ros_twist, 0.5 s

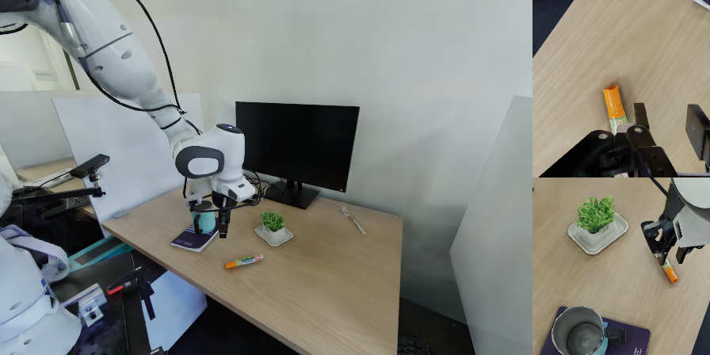R 453 52 132, -7 16 -98, 50 86 10, 29. Camera 234 -503 571, 53 75 -40, 81 -58 -1

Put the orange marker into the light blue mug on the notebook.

twist: {linear: {x: 0.003, y: -0.039, z: -0.115}, angular: {x: -0.29, y: -0.24, z: 0.30}}
gripper: {position: 0.047}
